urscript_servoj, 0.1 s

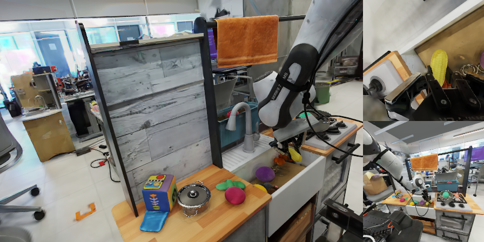R joints 1 77 -19 -72 -3 140 25, 640 -220 102, -16 -33 -93, 43 83 -36, 31. Camera 245 434 538, 85 -41 -33, -48 -86 -14
servoj([0.0088, 1.3403, -0.3290, -1.2507, -0.0597, 2.4459, 0.4426])
rq_move(166)

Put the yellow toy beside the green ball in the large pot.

servoj([0.0351, 1.1029, -0.3509, -1.4759, -0.0553, 2.4511, 0.4319])
rq_move(255)
